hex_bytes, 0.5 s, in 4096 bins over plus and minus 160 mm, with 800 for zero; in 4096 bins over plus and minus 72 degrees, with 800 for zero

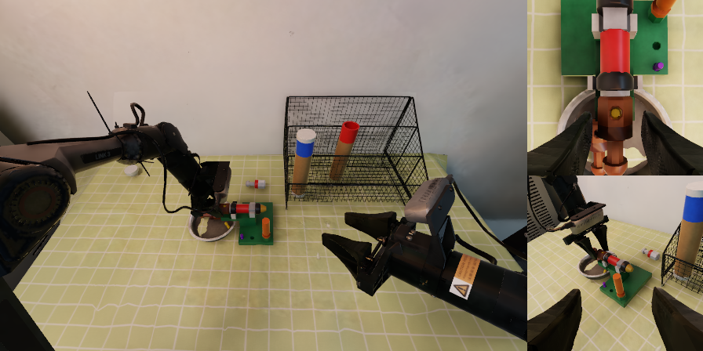R 115 313 177, -67 37 64, 73 15 67, 57. L -124 464 335, 36 93 -3, -3 -3 -100, 38. Camera 548, -2 73 69, 100 2 0

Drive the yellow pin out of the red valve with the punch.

56B765D6D6CC7CE8A0A06822AFE415A747FD57767B
